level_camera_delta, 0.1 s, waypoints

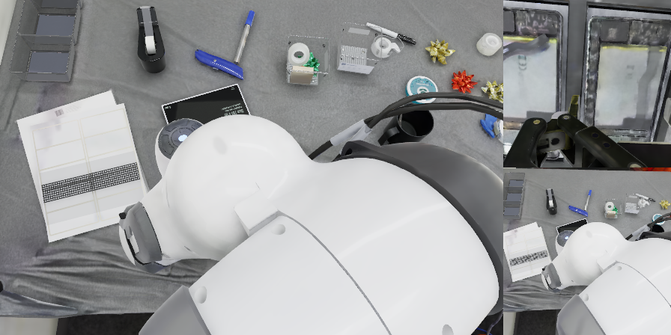R -60 862 233, -1 100 0, -100 -1 -8, 83. Camera 899, 6 93 35, 100 -7 0

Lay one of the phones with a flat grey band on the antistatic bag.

R499510499500502499501
